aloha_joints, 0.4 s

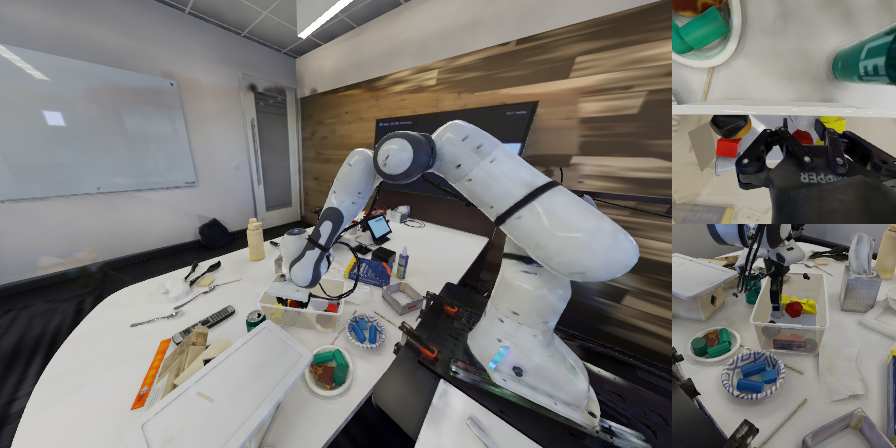R joints 13 54 5 -103 -8 161 76, 601 203 56, 5 5 -100, 81 58 7, 52. Camera 81 547 649, 63 -70 -34, -74 -68 3
[0.220, 0.945, 0.089, -1.804, -0.136, 2.815, 1.332, 0.60]

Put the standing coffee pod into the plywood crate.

[0.228, 0.950, 0.088, -1.777, -0.129, 2.794, 1.338, 0.60]
